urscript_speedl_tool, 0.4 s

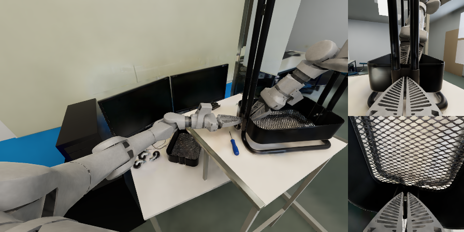R 326 438 550, -49 86 17, 1 20 -98, 8. L 279 443 551, 100 7 2, 2 1 -100, 3. Base. Head 13 36. Camera 548, -5 58 82, 100 9 0

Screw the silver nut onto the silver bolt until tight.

speedl(in_tool([0.003, 0.002, 0.000, 0.00, 0.00, 0.01]), a=5) # right
rq_move(252) # right
speedl(in_tool([0.000, 0.000, 0.000, 0.00, 0.00, 0.00]), a=5) # left
rq_move(248) # left
set_base([0.000, 0.000, 0.000])
set_head([0.00, 0.00])
